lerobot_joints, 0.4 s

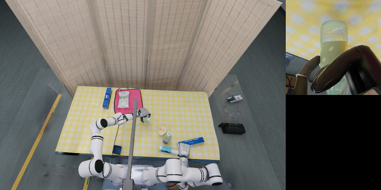R joints 1 -76 -11 -123 -71 96 -51, 213 -344 127, 17 24 -96, 98 -15 14, 68, tips -17 86 132, -25 143 137, -30 87 92, -42 91 72, -59 88 68. L joints -82 -94 -10 -56 91 17 -30, 460 -60 124, -42 -38 -83, 71 -70 -4, 49, tips 6 89 123, 25 130 140, 32 81 94, 39 80 74, 53 87 60. Camera -103 -29 1418, 54 1 -84, 6 -100 3
{"right_j1.pos": 1.1, "right_j2.pos": -75.8, "right_j3.pos": -11.2, "right_j4.pos": -123.2, "right_j5.pos": -71.1, "right_j6.pos": 96.2, "right_j7.pos": -51.3, "right_grip.pos": 65, "right_thumb_x.pos": -16.7, "right_thumb_y.pos": 86.0, "right_thumb_z.pos": 131.8, "right_index_x.pos": -25.2, "right_index_y.pos": 142.7, "right_index_z.pos": 137.5, "right_middle_x.pos": -29.9, "right_middle_y.pos": 86.7, "right_middle_z.pos": 92.1, "right_ring_x.pos": -41.7, "right_ring_y.pos": 91.5, "right_ring_z.pos": 71.5, "right_little_x.pos": -59.0, "right_little_y.pos": 88.1, "right_little_z.pos": 68.2, "left_j1.pos": -82.4, "left_j2.pos": -94.2, "left_j3.pos": -10.2, "left_j4.pos": -55.9, "left_j5.pos": 90.6, "left_j6.pos": 17.2, "left_j7.pos": -30.1, "left_grip.pos": 47, "left_thumb_x.pos": 6.5, "left_thumb_y.pos": 89.4, "left_thumb_z.pos": 123.1, "left_index_x.pos": 24.8, "left_index_y.pos": 130.1, "left_index_z.pos": 139.5, "left_middle_x.pos": 31.9, "left_middle_y.pos": 81.5, "left_middle_z.pos": 93.9, "left_ring_x.pos": 38.8, "left_ring_y.pos": 80.3, "left_ring_z.pos": 74.0, "left_little_x.pos": 53.1, "left_little_y.pos": 87.1, "left_little_z.pos": 59.8}

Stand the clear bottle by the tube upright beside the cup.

{"right_j1.pos": 1.1, "right_j2.pos": -75.8, "right_j3.pos": -11.2, "right_j4.pos": -123.2, "right_j5.pos": -71.1, "right_j6.pos": 96.2, "right_j7.pos": -51.3, "right_grip.pos": 63, "right_thumb_x.pos": -16.7, "right_thumb_y.pos": 85.8, "right_thumb_z.pos": 131.9, "right_index_x.pos": -25.2, "right_index_y.pos": 142.8, "right_index_z.pos": 137.5, "right_middle_x.pos": -29.9, "right_middle_y.pos": 86.7, "right_middle_z.pos": 92.0, "right_ring_x.pos": -41.7, "right_ring_y.pos": 91.5, "right_ring_z.pos": 71.5, "right_little_x.pos": -59.0, "right_little_y.pos": 88.1, "right_little_z.pos": 68.2, "left_j1.pos": -75.3, "left_j2.pos": -102.0, "left_j3.pos": -17.6, "left_j4.pos": -58.9, "left_j5.pos": 75.0, "left_j6.pos": 20.3, "left_j7.pos": -17.2, "left_grip.pos": 26, "left_thumb_x.pos": 6.5, "left_thumb_y.pos": 89.4, "left_thumb_z.pos": 123.1, "left_index_x.pos": 24.8, "left_index_y.pos": 130.0, "left_index_z.pos": 139.5, "left_middle_x.pos": 31.9, "left_middle_y.pos": 81.5, "left_middle_z.pos": 93.9, "left_ring_x.pos": 38.8, "left_ring_y.pos": 80.3, "left_ring_z.pos": 74.0, "left_little_x.pos": 53.1, "left_little_y.pos": 87.1, "left_little_z.pos": 59.8}
